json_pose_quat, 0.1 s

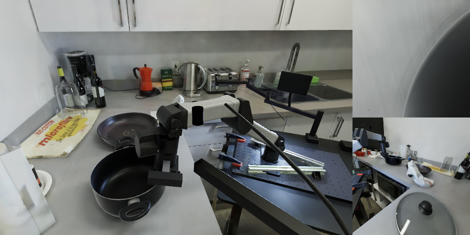R 368 320 71, 11 0 -99, 93 35 11, 10. Camera 147 779 543, 33 -83 -45, -93 -36 0
{"arm": {"position": [0.368, 0.320, 0.071], "rotation": [0.047, 0.570, 0.819, 0.032], "gripper": 0.010}}

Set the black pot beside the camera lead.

{"arm": {"position": [0.377, 0.326, 0.106], "rotation": [0.068, 0.571, 0.814, 0.084], "gripper": 0.000}}
